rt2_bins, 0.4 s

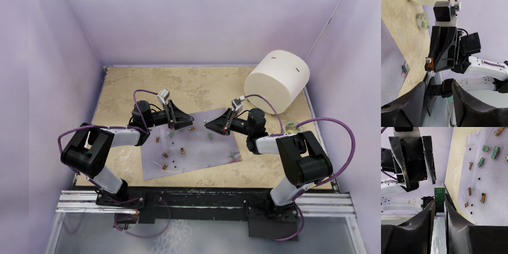R 296 -41 154, 35 93 -11, 14 -17 -97, 12. L 299 39 181, 37 -92 -8, -15 -14 98, 38. Camera -139 -23 915, 48 7 -87, 8 -100 -3

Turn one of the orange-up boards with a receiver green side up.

0 132 118 110 69 121 134 255 115 136 109 185 139 145 145
